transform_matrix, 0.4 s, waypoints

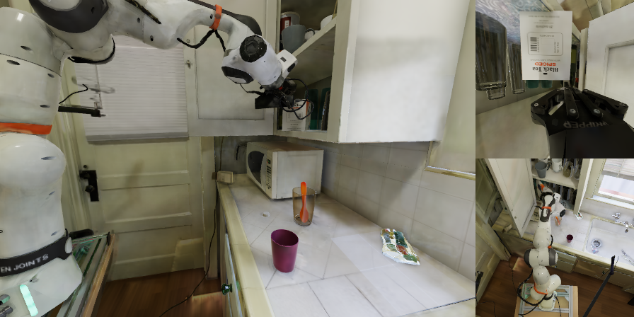R 790 78 510, 81 55 -21, -56 83 0, 2. Camera 260 -535 384, 44 88 -18, 90 -44 -1
matrix: -0.176 -0.563 0.807 0.790 -0.115 0.826 0.551 0.078 -0.978 0.004 -0.210 0.510; gripper: 0.002

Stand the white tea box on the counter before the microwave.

matrix: -0.189 -0.455 0.870 0.778 -0.098 0.890 0.445 0.081 -0.977 -0.002 -0.213 0.507; gripper: 0.000
